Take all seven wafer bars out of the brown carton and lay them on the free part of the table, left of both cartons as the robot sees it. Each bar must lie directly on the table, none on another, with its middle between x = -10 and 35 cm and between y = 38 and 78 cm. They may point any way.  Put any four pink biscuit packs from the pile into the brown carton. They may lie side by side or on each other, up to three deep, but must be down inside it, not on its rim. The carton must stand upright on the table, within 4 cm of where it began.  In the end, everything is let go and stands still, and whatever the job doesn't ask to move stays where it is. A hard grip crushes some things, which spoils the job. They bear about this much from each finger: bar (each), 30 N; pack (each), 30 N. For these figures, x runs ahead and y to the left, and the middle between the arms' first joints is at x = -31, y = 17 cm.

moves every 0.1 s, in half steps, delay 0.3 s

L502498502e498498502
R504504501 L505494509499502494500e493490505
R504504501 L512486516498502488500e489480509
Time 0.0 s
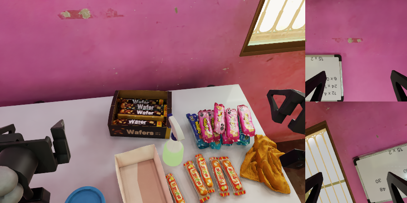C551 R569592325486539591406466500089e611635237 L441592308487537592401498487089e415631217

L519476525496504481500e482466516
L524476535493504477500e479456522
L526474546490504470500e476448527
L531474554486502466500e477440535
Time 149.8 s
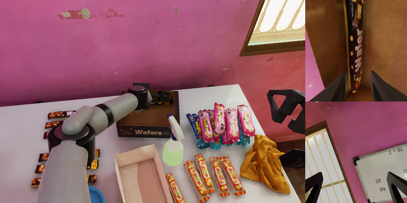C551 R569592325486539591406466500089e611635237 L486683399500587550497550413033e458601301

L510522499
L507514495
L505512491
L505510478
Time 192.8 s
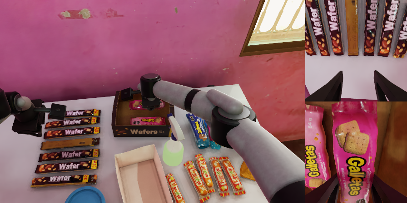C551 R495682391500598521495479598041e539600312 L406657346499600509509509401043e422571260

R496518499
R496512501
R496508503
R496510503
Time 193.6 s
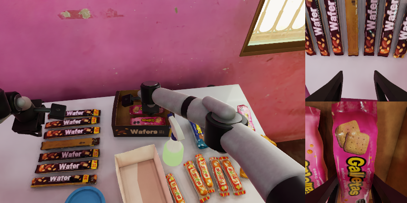C551 R495690391500598521495479598041e537605312 L406657346499600509509509401043e422571260

R496494501
R498496502
R496496501
hold
R500498502500500500514
R500498502500500500511
R498496500500498500507
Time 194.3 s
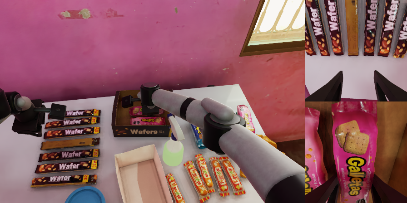C551 R495692391500598521495479598041e536606312 L406657346499600509509509401043e422571260

R500496498
R501472496
R499450494
R509414493
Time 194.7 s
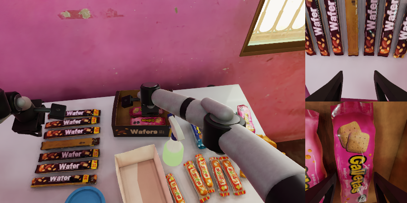C551 R494691391499598521494479598052e536605312 L406657346499600509509509401043e422571260

R513392490
R523396491498498498500
R533414494498492498500
R555452493497484496500
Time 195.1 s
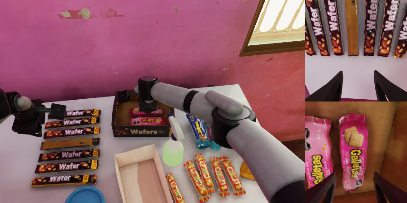C551 R492679389498598521493478597052e540599312 L406657346499600509509509401043e422571260

R567474494495478495500
R573484495493476495500
R573482495493476495500
R569480493495474495500
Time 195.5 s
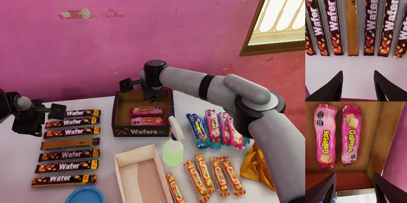C551 R497664388497598522483478596052e550588311 L406657346499600509509509401043e422571260

R568484490497474494500
R570490487497476494500
R569492483495476493500
R569494481495476493500
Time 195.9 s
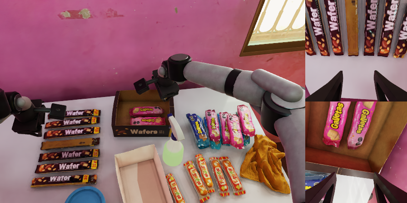C551 R509660387495598517465482592052e561583309 L406657346499600509509509401043e422571260

R569496479495476493500
R568500474495476495500
R568502472495478495500
R568504470497478494500
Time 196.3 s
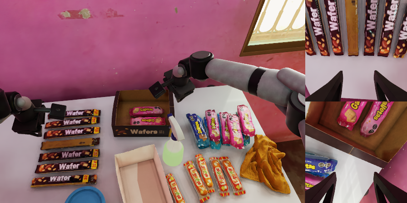C551 R520659384494599514448485584052e570579305 L406657346499600509509509401043e422571260

R568504470497476494500
R564502472497476496500
R566502474497478496500
R564504472497478496500
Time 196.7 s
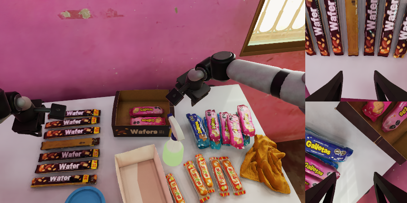C551 R531659378495599510433489574052e578577300 L406657346499600509509509401043e422571260

R562504472499476496500
R562502474499476496500
R562502474497476496500
R562502474497476496500
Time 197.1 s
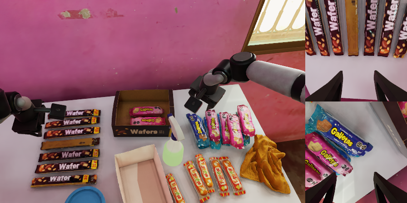C551 R542659372495600507421492561052e584576296 L406657346499600509509509401043e422571260

R566504474497478496500
R568506472497478496500
R566506472497478496500
R562506472497478496500
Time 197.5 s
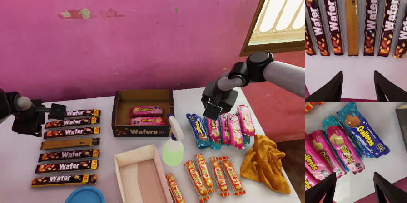C551 R552659367496600504411495545052e589575292 L406657346499600509509509401043e422571260

R558508473496480498500
R542506483498488498500
R534514486498492498500
R526518489498492498500
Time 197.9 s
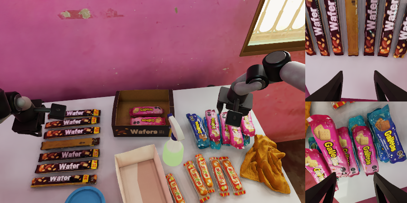C551 R564659361499600502404498529052e592574289 L406657346499600509509509401043e422571260

R524522489498492500500
R517514492
R512512498
R506514499
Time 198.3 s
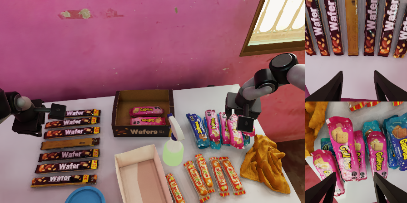C551 R569662358500600501402500521052e594575288 L406657346499600509509509401043e422571260

R504520499
R502520498
R502520500
R504518499
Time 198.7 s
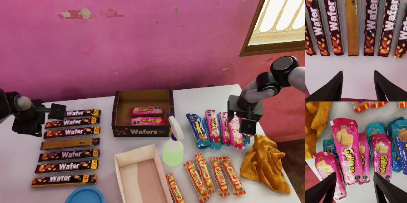C551 R571664358499600500402499520052e594576288 L406657346499600509509509401043e422571260

R504512499
R504508499
R504504501
R504504499
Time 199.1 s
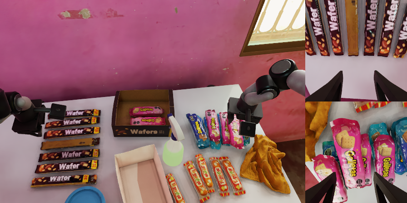C551 R572667357499600500402499521052e594577289 L406657346499600509509509401043e422571260

R502504498
R502504500
hold
R502504498
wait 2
R501504494500496500508
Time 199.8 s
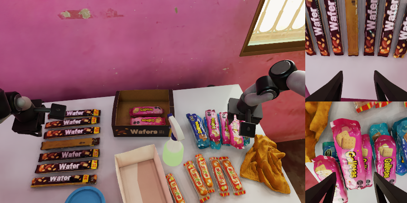C551 R572667357500600500402500521052e595578289 L406657346499600509509509401043e422571260

R502510486500494500508
R502520470498490500505
R507528461498486500500
R509536461498488500500
R508532471500492500500
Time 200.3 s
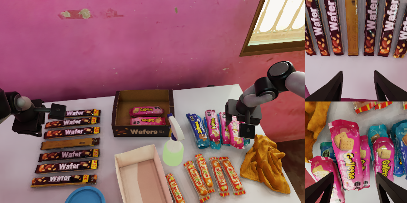C551 R571668356499600501402499517058e595578289 L406657346499600509509509401043e422571260

R505524480500494500500
R503520490
R502520496
R502520496
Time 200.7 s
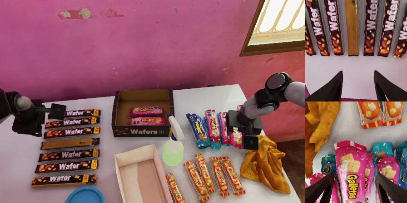C551 R572674350499600501400499509059e597579287 L406657346499600509509509401043e422571260

R502518496
R500514498
R500516498
R500516498
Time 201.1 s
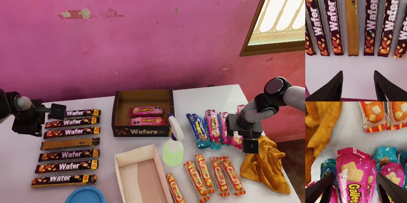C551 R572677350499600501400499509059e598580287 L406657346499600509509509401043e422571260

R501514496
R502508498500500498495
R502504498500500498495
R502502498500500500493
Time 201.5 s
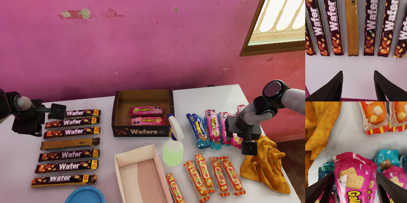C551 R572680349499600501400499509059e598581287 L406657346499600509509509401043e422571260

R502502498498500500493
R502502498498500500493
R500500500500500500493
R500500500500500500493
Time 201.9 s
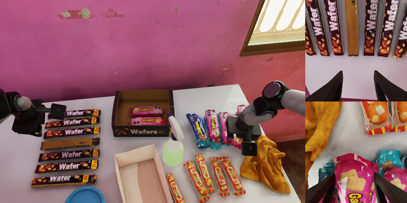C551 R573681349500600501400500509051e598581288 L406657346499600509509509401043e422571260

R500500500500500500495
R500500500500500500495
R500500500500500500506
hold
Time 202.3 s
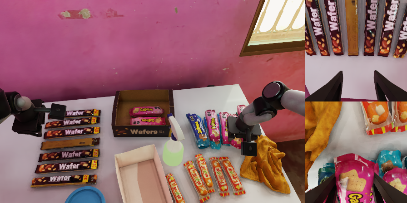C551 R573681350500600501400500509045e598581288 L406657346499600509509509401043e422571260

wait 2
R500486500
R500474500
R500442500
R500416502
R491414511502506498500
R480430516502510498500
R461456519500516500500
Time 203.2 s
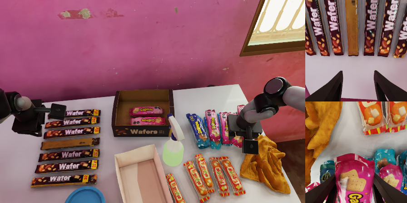C551 R572675349499600500400499509045e597579286 L406657346499600509509509401043e422571260

R449476522500520500500
R445486523500522500500
R443486523498522500500
R442484525498522500500
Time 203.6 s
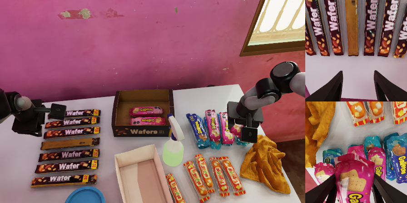C551 R567663351499600500402499518045e596574284 L406657346499600509509509401043e422571260

R441484523500522500500
R443482523500522500500
R443482523500522500500
R439486522498520500500
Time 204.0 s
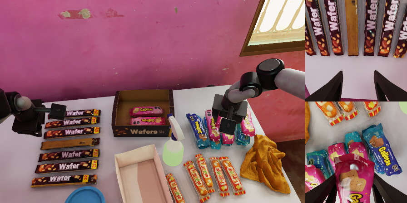C551 R556661356498600499406498534045e592573288 L406657346499600509509509401043e422571260

R439484522498522500500
R436480524500522502500
R440480525500522502500
R443482523500522502500
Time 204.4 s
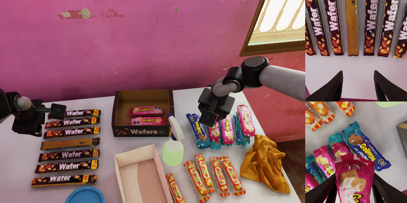C551 R545659360498600498413499549045e588573292 L406657346499600509509509401043e422571260

R441482523500522500500
R439484520498522500500
R437484522498522502500
R437486520500522502500
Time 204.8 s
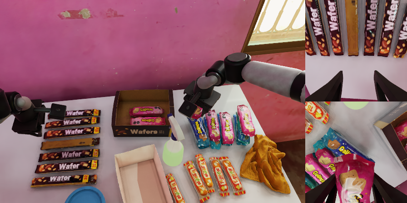C551 R534657365497600498422498563045e582573296 L406657346499600509509509401043e422571260

R439492516498522502500
R438496512498522502500
R436498512498522502500
R436502510498522502500
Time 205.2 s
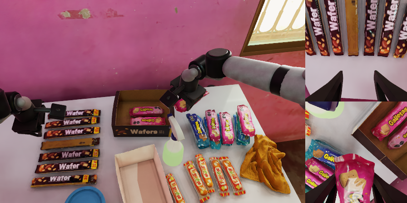C551 R523655369496600499434498575045e575574300 L406657346499600509509509401043e422571260

R436504508498524502500
R435508506498524502500
R433510506498522502500
R433514506498522504500
